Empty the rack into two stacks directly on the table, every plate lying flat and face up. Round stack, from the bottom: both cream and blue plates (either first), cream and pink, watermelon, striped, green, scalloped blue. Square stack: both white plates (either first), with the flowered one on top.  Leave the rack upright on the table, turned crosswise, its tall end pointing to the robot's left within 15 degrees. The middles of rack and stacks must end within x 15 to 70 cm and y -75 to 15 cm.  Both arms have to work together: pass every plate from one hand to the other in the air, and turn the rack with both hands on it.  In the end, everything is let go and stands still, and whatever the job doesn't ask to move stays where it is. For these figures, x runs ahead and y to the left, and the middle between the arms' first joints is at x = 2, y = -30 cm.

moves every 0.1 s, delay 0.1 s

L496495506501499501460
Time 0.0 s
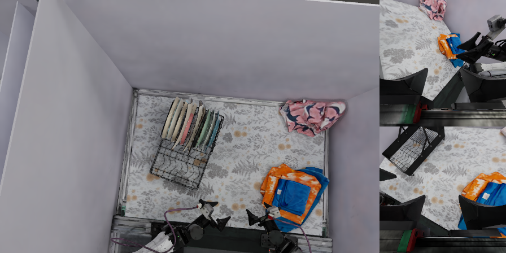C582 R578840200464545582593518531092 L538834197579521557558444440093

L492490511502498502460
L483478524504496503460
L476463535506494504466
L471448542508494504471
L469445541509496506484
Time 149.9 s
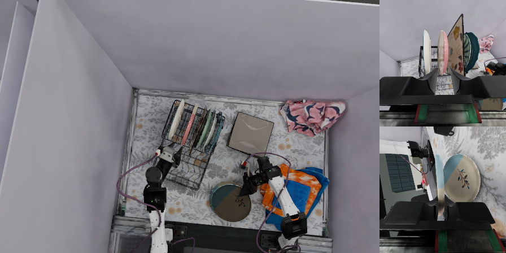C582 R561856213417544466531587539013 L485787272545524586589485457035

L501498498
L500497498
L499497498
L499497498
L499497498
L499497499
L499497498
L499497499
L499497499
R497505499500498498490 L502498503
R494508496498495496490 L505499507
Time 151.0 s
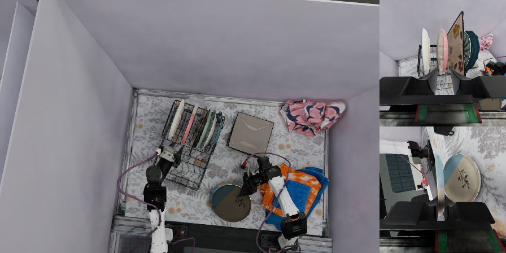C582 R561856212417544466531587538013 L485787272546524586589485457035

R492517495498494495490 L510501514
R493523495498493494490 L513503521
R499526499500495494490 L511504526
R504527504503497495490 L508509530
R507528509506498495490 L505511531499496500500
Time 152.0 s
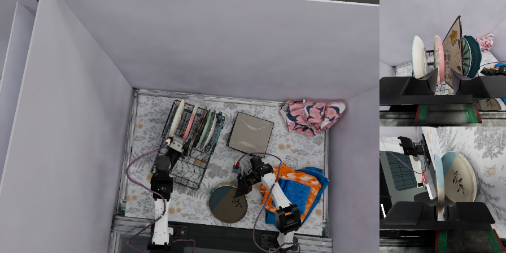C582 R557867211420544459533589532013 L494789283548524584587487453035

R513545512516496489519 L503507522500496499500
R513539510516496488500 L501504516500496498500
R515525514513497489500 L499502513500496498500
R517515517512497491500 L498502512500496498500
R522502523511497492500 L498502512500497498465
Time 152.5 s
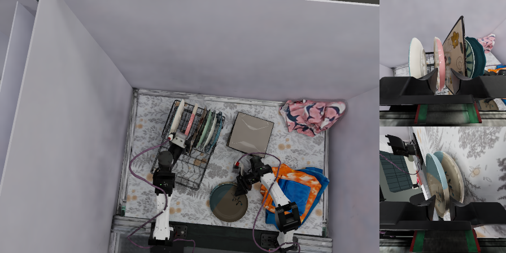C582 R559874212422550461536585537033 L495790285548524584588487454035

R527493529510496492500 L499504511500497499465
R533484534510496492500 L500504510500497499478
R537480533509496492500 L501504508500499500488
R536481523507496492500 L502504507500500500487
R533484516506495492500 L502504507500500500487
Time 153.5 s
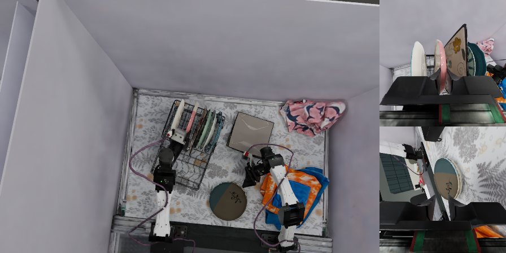C582 R566858224421550465537585538033 L496789290547525585588483456014

R517520506509494491500 L498451491504500501490
R516519506509494491500 L497437487511500500490
R514517506508495492500 L497422483517500499490
R512513505506496493500 L496417481522500498490
R508510504504498495500 L496413480524500497490
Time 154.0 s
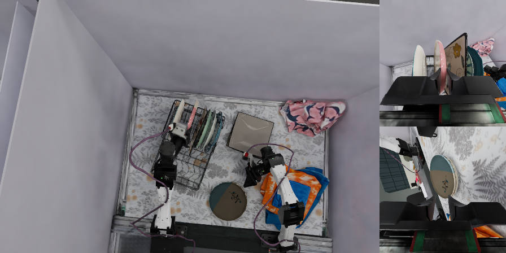C582 R569861225425556464538581545033 L497782292546528584589482458014

R505506502503499496500 L495426481522500498490
R502503501 L495437483519500498490
L495446485517500499490
R499499498 L495451485516500499490
R499498498 L495451485516500499490
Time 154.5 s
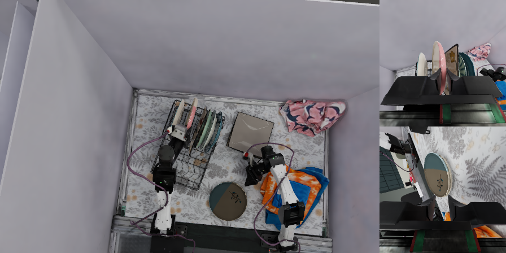C582 R571863226428560465541577549033 L497776291545523586589483458013

R499498497 L496450484516501499490
R499497497 L496450484516501499490
R499498497 L497451484516501499490
R499498497 L499455484514502499490
R499497498 L500462485512502499490
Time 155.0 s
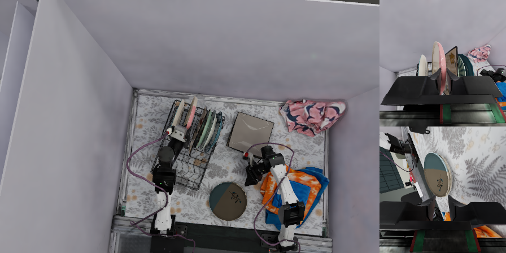C582 R571864226428560465541578548033 L497771290545517587589485457013

R499497499 L500474490508501500490
R499496500 L499491498503501500490
R499496500 L499508505
R499497500 L499520511495499501490
R499497500 L499524512493499501490
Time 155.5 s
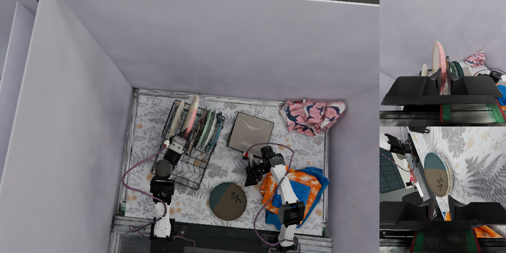C582 R571864226428559465541578547033 L497758285548505588588490453013

R499497500 L499524512493499501490
R499497500 L499521511494499501490
R499497500 L499521510494499501490
R499497500 L499520510494499501490
R499497500 L499517508495499501490
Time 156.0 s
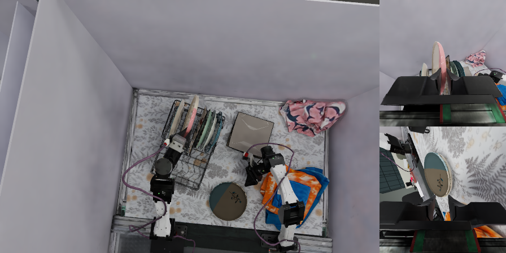C582 R571864226428559465541578547033 L497761286548508588588489453013

R499497500 L499510504497499501490
R499497500 L499502500
R499497500 L499495496
R499497500 L500492496
R499498500 L500492496
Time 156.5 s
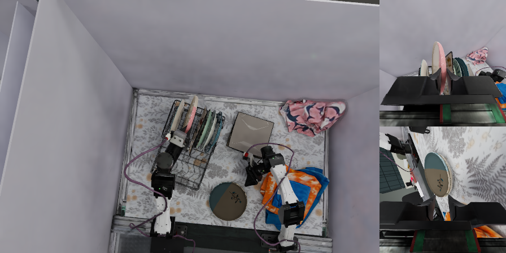C582 R571863226427559465541578547033 L497766288547512588588488455013

L500492496
L500492496
L500492496
L500492496
L500492496
L500492496
R501493500500502500522 L499488489
R501486501500505499522 L498484482504500500490
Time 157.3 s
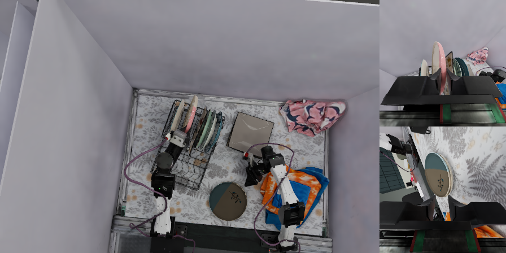C582 R570863226427559465541578547038 L497766288547512588588488455013

R502468502502511499517 L495473465506500500490
R504454502503517498500 L492463449507499500490
R506444503503522498500 L489453436510499501490
R507442506503525497500 L488450429511499501490
R506446508502526498500 L487463427508500503490
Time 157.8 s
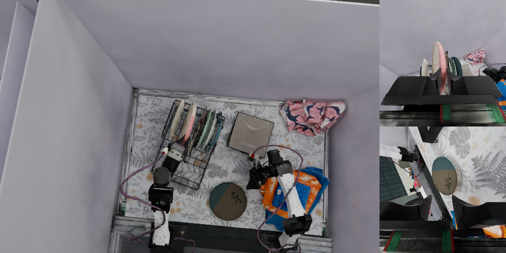C582 R572843225424562482550575543055 L494752271546504589589493455013

R505451507501527497500 L488479430504500505490
R505455507500527497500 L492499435500501508490
R506456508501528497500 L495514440497501510490
R508458510502529496500 L499526443495503512490
R509459512503529495500 L502530443495503514490
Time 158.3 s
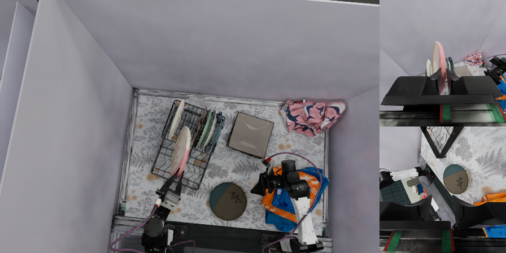C582 R572819222422562506561574528055 L489740239545495589589505456013

R510460513503530495500 L505533443497504516490
R510459516504530495500 L507535443499505518490
R510459517506530495500 L509542446500507520490
R509460517507529496500 L508546451501507522490
R508470518507525496500 L507555463502507523490
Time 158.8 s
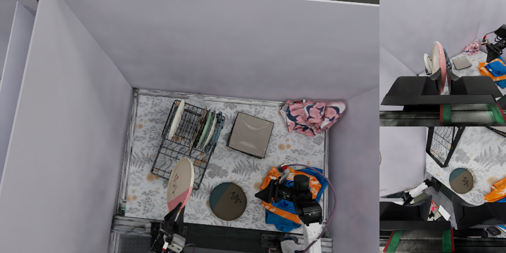C582 R575801219429563531568572510055 L492747208553496585583524449013

R506478519506521496500 L507561474503507523490
R504490522505514496500 L510569491504506523490
R504498524504510496500 L512569503507504522490
R504503524504507496500 L522566520510497520490
R503504523504505496500 L529558528514491516490
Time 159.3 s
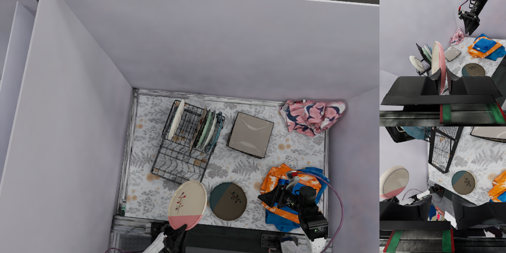C582 R575795218434564541570572501055 L497772190576505564556545430013

R503503523505504497500 L539546530517486511490
R502503522505504497500 L545539529518484507490
R502504521505503497500 L554534524518485505490
R501503518504502498500 L563533515517490504490
R500502513503501499500 L568533511516492503490
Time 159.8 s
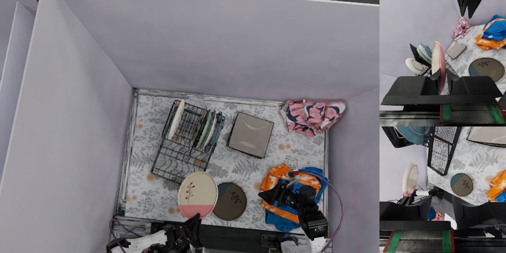C582 R576796222438564545572570500055 L513792197570499572557561445013

R499501507 L571535509516493503490
R499498501 L570538509515494503490
R499498498 L568540509515495503490
R500499497 L562538509515497501490
R500500497 L557537510515498500490
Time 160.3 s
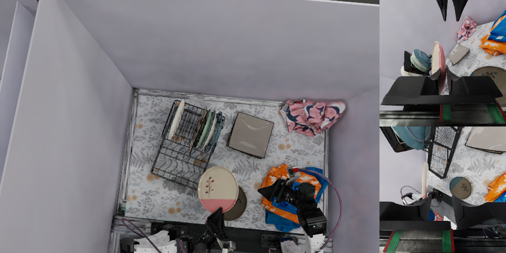C582 R576796225438563547572569501055 L539809201564491576558571459013

R500500497 L543527509513499499490
R500500497 L532520508511499500490
R500500497 L518510504509501501490
R500500497 L511506500507502502490
R500500497 L508509498505502506490
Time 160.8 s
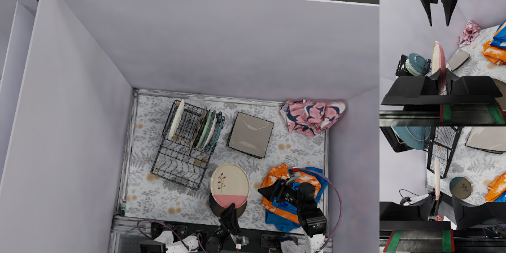C582 R576796225438563547572569501055 L549813204560479577565569468013

R500500497 L509516498504503510490
R500500497 L511522498503503513490
R500500497 L512525498503503514490
R500500497 L512524498502503513490
R500500498 L511521498502503511490
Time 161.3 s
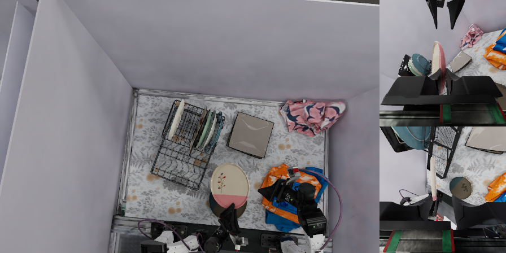C582 R576796224438563547572569501055 L550814204560478577564571470013

R500501498 L507512498501503507490
R500502499 L504504498501502504490
R500502499
R500502499
L498498501
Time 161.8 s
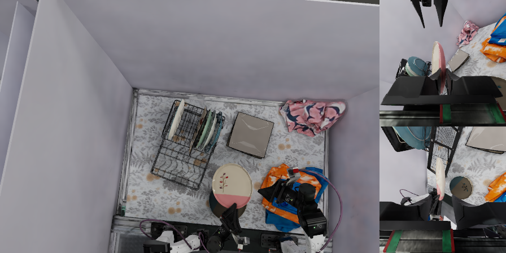C582 R576795224438563547572570502055 L552818203564482574557576469013

L498497501
L498497501
L498497501
L498497501
L498497501
L498497501
L498497501
R499505500 L498497501
R498511500 L498497501
R494519501 L498497501
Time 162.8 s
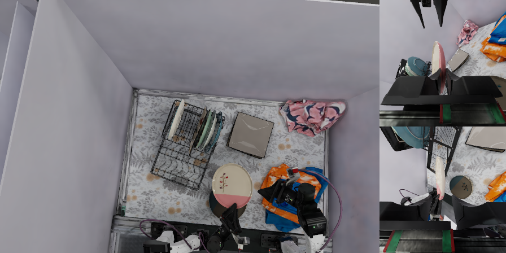C582 R576798223438565544572569499055 L552818203564482574557576469013

R490520505 L498497500
R482518508505500500500 L499497500
R477515512506501500500 L499497500
R475513515507502500500 L499497500
R474512517507503500500 L500497500
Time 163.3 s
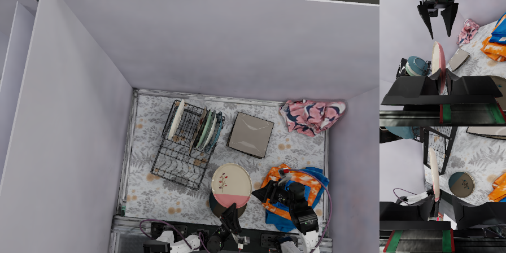C582 R570808221436566540572570499055 L552818203564482575557576469013

R479509518507504500500 L500497499
R483505517507505500500 L500497499
R491500516507505500500 L500497500
R496497514507505499500 L500498500
R499494513506504499460
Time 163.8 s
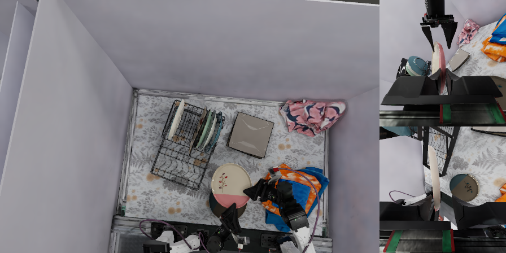C582 R563813222437566541572570499055 L552817203563482575558576469013

R500494511506503499460
R500494509505502499460
R502497509504503498482
R503497508504503498486 L499498500
R503498508505502498486
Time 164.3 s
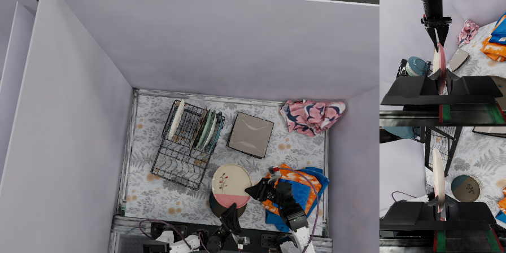C582 R562812223436564542570571498014 L552818203564482575557576469013

R503497507505501498487
R503498507505501498490
R503498507505501498490
R502498507505500498490
R502497507505500498490
R502498506505500498490
R502498505504500498490
R502498505504500498490
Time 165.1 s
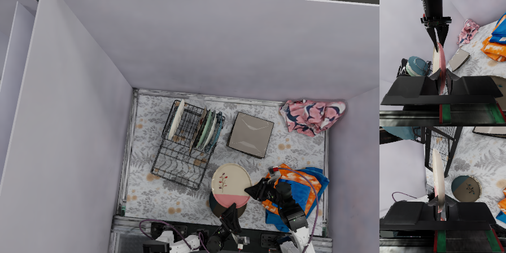C582 R562812223436564543570571499014 L552818203564482575557576470013

R503499504503500498490
R503499504503500498490
R503500504
R503500504
R503501504
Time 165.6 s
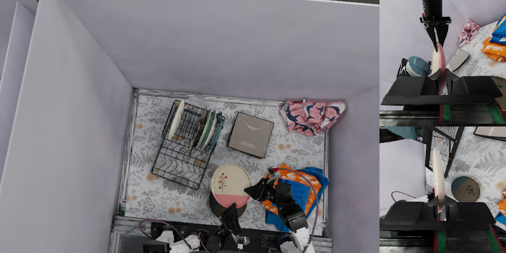C582 R561811223436563543571571501014 L552817203564482575558576470013

R504501504
R503501503
R503501503
R503501503
R503501504
R503501503 L500499501500500499539
R503501503 L500499501500500499539
R503501503 L500500500500500500534
R495497496496500505490 L502508500500500505500
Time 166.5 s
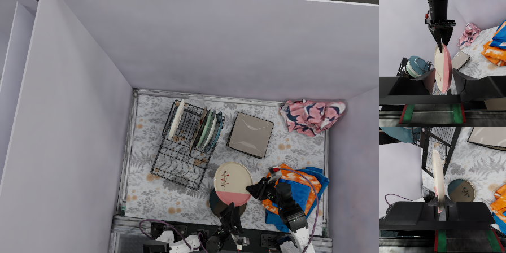C582 R566813227444566550578563504013 L551813203562477575563571470051

R488494491493498509490 L503514500499500508500
R479491484492495513490 L505527501499500513500
R477490482492494514490 L506530501499500514500
R479489483492494514490 L506530501499500514500
R480490483493494513490 L506529501499500514500
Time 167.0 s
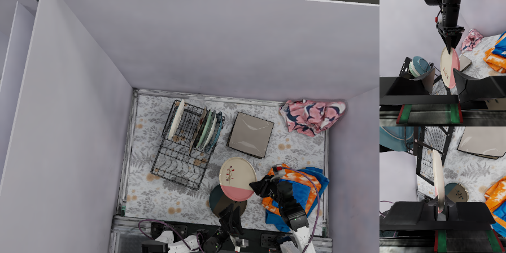C582 R568814229448567553579561500013 L550810203561473575567568470051

R481490484494493512490 L507527493499500513500
R484492486495493510490 L507522486499500510500
R488496487496491508490 L507511472498500506500
R492501489497489506490 L507502461498500502500
R495510489496484506490 L496485470495498497475
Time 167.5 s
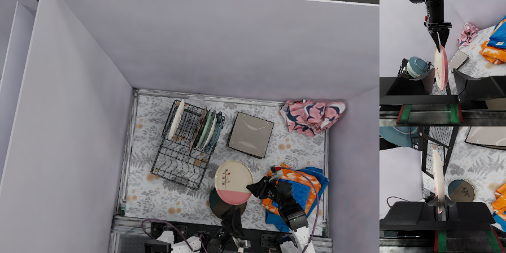C582 R564813226440565547573568500013 L554817196565481574558575468051

R497519489495479505490 L486469485491496492475
R498530488494474505490 L472451511487494486482
R500537487493471505490 L461440527483495481500
R500540482492469506490 L457444540480496480500
R500538477492467508490 L459456547479497483500
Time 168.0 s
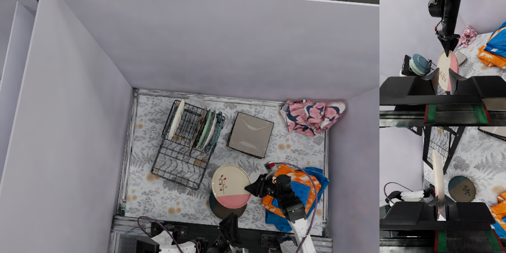C582 R563821225428564528569571513013 L543800199557481580571560464027

R498536472492466510490 L467471547480500487500
R498535469491466512490 L473482545479504490500
R497536466490466513490 L474487544479506490500
R498535463488467514490 L472485543478507488500
R498533462488468515490 L471483541477507485500
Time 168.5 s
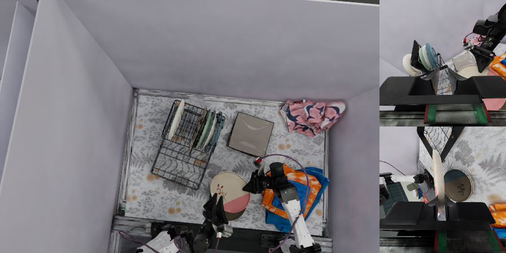C582 R562837222421561499558575532013 L525787222544489589584539463027

R497529460487470516490 L471482539477508484500
R496524463488475516490 L472483538477509483500
R496520467488481516490 L474487539476510483500
R496510470488488514490 L474489538476510483500
R495503472487493512490 L474486536477510481500
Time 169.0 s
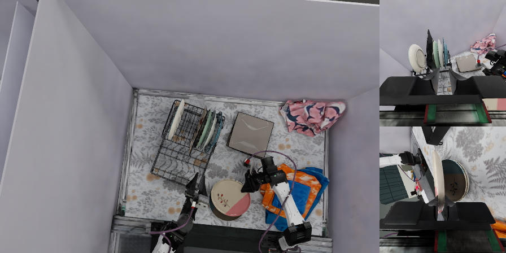C582 R563854218421558478543577546013 L505779244537502593592513463027

R496496471485496511490 L476486533478510481500
R495492473484498510490 L476485531480510481500
R496490474483499509490 L488489526484510484500
R496489474482499509490 L498493523488509487500
R496489473482499508490 L510497513492509491500
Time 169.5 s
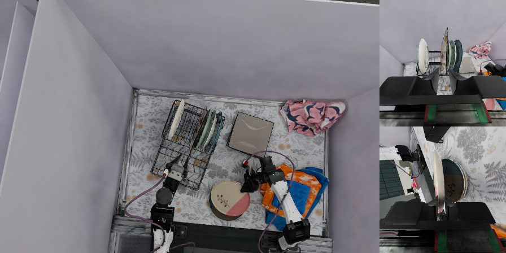C582 R563855218421557477540577550013 L491776262539515591592488462027

R496489473482500508490 L515495506496507493500
R497489473481500507490 L512491499499505495500
R498487475482500506490 L508487496501503496500
R498486480485501505490 L506485495502503497500
R499486484488501503490 L505486495502502497500
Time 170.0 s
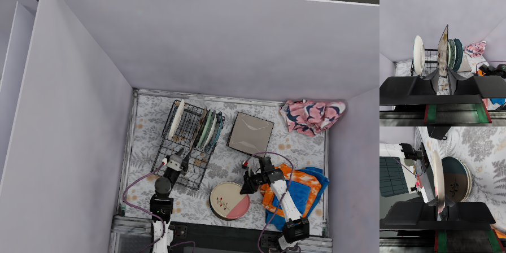C582 R562856214418550472535582544013 L493777265544518588590482459027

R500487487490501502490 L505488496502502497500
R501490489492501500490 L505489496502502498500
R501493492494501499490 L505490497502502498500
R502496495497500499490 L504492497
R502498497 L503496498
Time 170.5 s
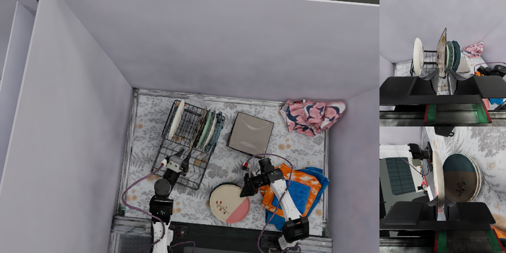C582 R561853211417546468533587537013 L494774264545516588589481458027

R501499499 L502499499
hold
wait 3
R499503501501497499490 L502501505500500501500
R498506501500494498490 L505503509499500501500
R496514501499489496490 L510507518498500502500
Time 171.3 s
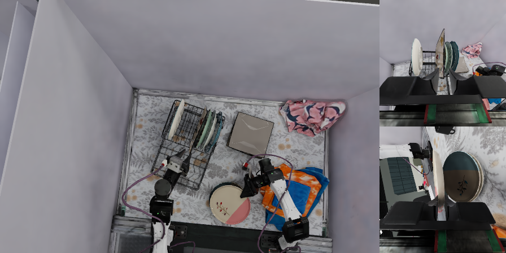C582 R561852211417545467533587537013 L495774264547516587588481456027

R494522501497486495490 L513512526496500502500
R497532498497488494490 L513517530495499503500
R502537495498491493490 L511519531494498503500
R508536496499495491490 L507520523495497503500
R511536499500497490490 L504519517497497503500
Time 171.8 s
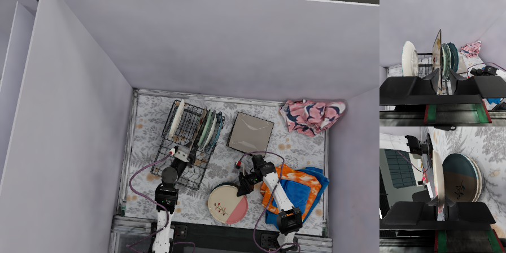C582 R558858212421544458529588538013 L503779274550520584586479454027

R512540501501498489490 L500520511499497503500
R513545503501499487490 L498522511500497502500
R514546503502500486520 L498528514500497502500
R513545504502500485520 L497527514501497502500
R513545505506499484519 L497518512503497502500
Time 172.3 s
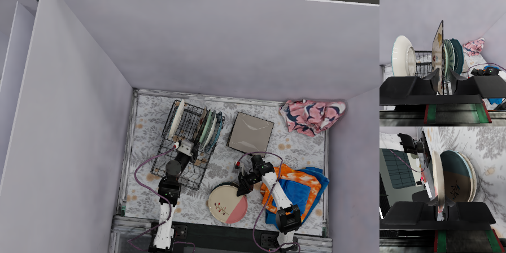C582 R558865211422546458533588535031 L504788277549525583587478455027

R513544506509498483500 L497513510503497501500
R517537509509498484500 L497507508503497501500
R519528511508497486500 L497503506503498501500
R524514517508497487500 L496503504503497502500
R529505522508496488500 L496504504502497502500
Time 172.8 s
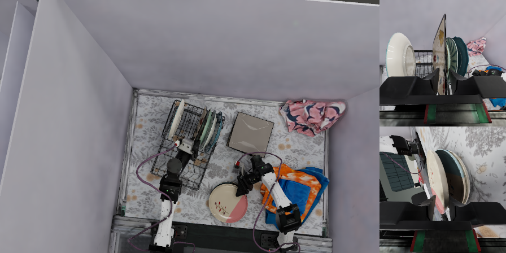C582 R559868212424550459537586536033 L505789279549523584587479455027

R535495528509497488500 L496505503501497502500
R541491530509497488500 L495505503501498502500
R540494523508497488500 L496504502501498501474
R536498517508496487500 L496504501500498501474
R529513508506494486500 L496505501499497502483
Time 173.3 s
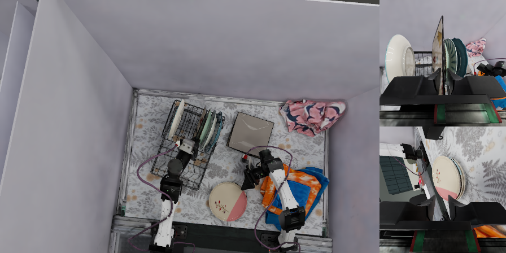C582 R566854222421552467538583540033 L505789279549521585587480454011

R524523503505493486500 L497507501498498502490
R522529503506493486500 L496507502498498502490
R521531505506493486500 L496507502498498502490
R521531506507494486500 L495502501498498501490
R521531506507494486500 L494498501497498500490
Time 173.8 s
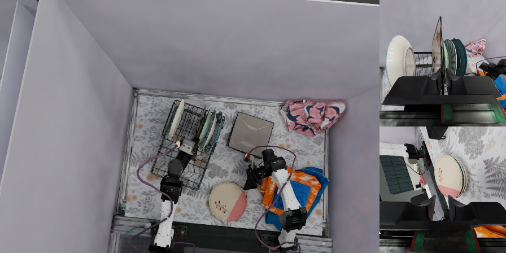C582 R567853221422552466538584540033 L505789279549521585587480454012

R520530507506494486500 L492488501497498497490
R518527506506495488500 L490477501496498495490
R515522505505496489500 L489463499496499492490
R511514504505497491500 L487450498497499489490
R508508502503498493500 L489434494502499488490
